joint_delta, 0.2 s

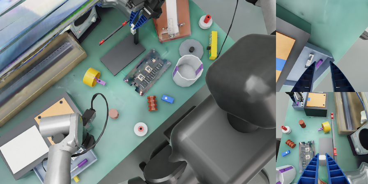R joints -73 -56 51 -79 70 -72 34, 450 -63 315, 1 63 -77, 100 0 1, 15. L joints -41 78 -57 -101 -101 -79 -63, 263 369 116, -22 6 -97, -85 -50 16, 32. Camera 124 212 1202, 14 -13 -98, -67 -74 0

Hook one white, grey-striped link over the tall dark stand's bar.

R500501499501500500501485 L467504405468380520528501
